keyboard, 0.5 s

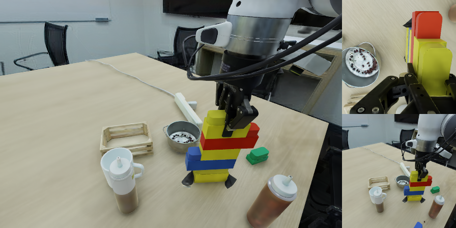R 132 225 281, 1 100 1, 9 1 -100, 31. Camera 420, 2 57 82, 100 -4 0

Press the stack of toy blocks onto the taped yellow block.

> d1 f14 x31
